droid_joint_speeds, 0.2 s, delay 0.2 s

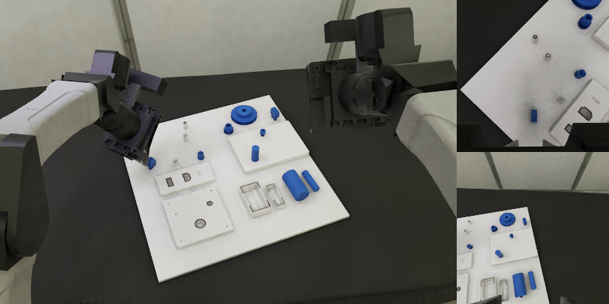R joints -1 73 72 -41 0 1, 339 -256 225, 75 -1 -67, -3 -100 -1, 74. L joints -17 123 102 -41 10 17, 462 90 61, 38 -30 -88, -60 -80 1, 31. Camera -121 -5 711, 66 -10 -75, -16 -99 -1

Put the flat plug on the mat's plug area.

[0.00, 0.00, 0.00, 0.00, 0.00, 0.00, 0.01, 0.00, -0.01, 0.01, -0.01, 0.01, 0.01, 0.58]
